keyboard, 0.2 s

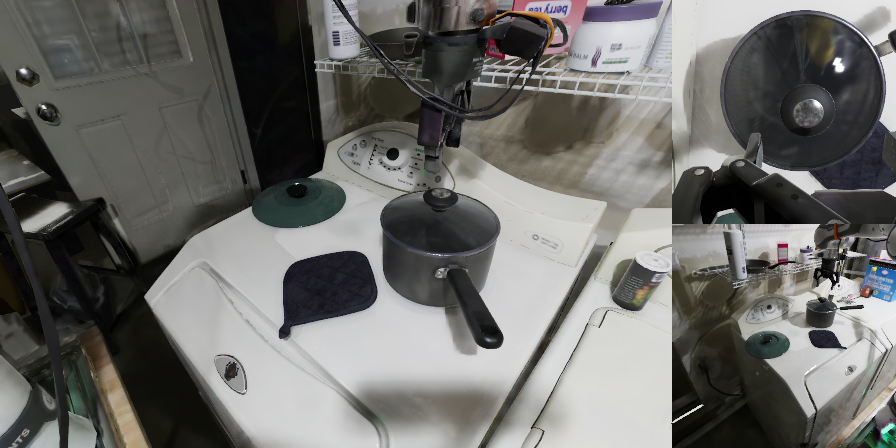R 142 219 468, 1 100 0, -54 1 -84, 88. Camera 449, -4 57 82, 100 8 0

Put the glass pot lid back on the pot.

> r17
